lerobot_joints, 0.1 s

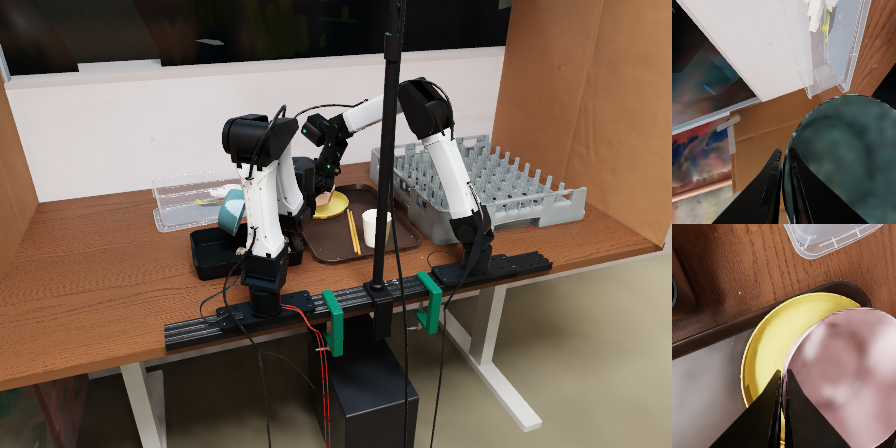R joints 34 120 91 -37 -5 -37, 407 31 76, 30 29 -91, 92 -35 19, 4. L joints -38 87 13 66 -75 102, 298 230 165, 79 61 -3, -23 25 -94, 6. Camera -823 367 688, 83 -27 -49, -31 -95 0
{"right_j1.pos": 34.4, "right_j2.pos": 119.5, "right_j3.pos": 90.6, "right_j4.pos": -36.6, "right_j5.pos": -4.6, "right_j6.pos": -36.7, "right_grip.pos": 4, "left_j1.pos": -38.2, "left_j2.pos": 87.3, "left_j3.pos": 13.2, "left_j4.pos": 66.2, "left_j5.pos": -75.1, "left_j6.pos": 102.2, "left_grip.pos": 6}

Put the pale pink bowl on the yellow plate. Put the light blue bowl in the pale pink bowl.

{"right_j1.pos": 34.6, "right_j2.pos": 121.7, "right_j3.pos": 89.1, "right_j4.pos": -36.0, "right_j5.pos": -3.2, "right_j6.pos": -36.5, "right_grip.pos": 0, "left_j1.pos": -38.4, "left_j2.pos": 89.9, "left_j3.pos": 10.9, "left_j4.pos": 68.7, "left_j5.pos": -78.9, "left_j6.pos": 107.9, "left_grip.pos": 0}
